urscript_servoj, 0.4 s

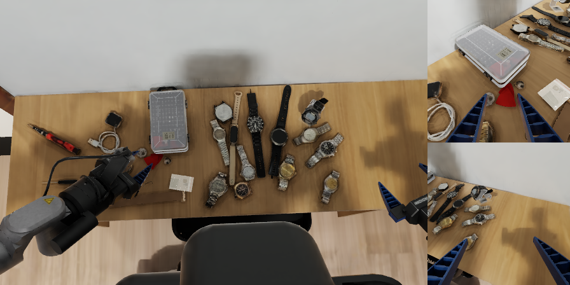R joints 34 -28 -54 -123 85 -71 38, 246 -420 158, 76 29 -58, 36 -93 0, 101. L joints -9 80 -50 -123 -16 7 20, 334 181 49, 59 -57 -57, -69 -72 1, 45. Camera 132 8 1050, 23 -1 -97, -5 -100 0
servoj([0.5889, -0.4854, -0.9381, -2.1478, 1.4779, -1.2464, 0.6692]) # right
rq_move(0) # right
servoj([-0.1617, 1.4011, -0.8698, -2.1393, -0.2840, 0.1203, 0.3406]) # left
rq_move(142) # left

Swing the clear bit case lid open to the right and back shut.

servoj([0.4108, -0.4783, -0.7529, -2.0730, 1.5450, -1.2619, 0.5695]) # right
servoj([-0.1614, 1.4013, -0.8692, -2.1387, -0.2851, 0.1198, 0.3396]) # left
rq_move(140) # left
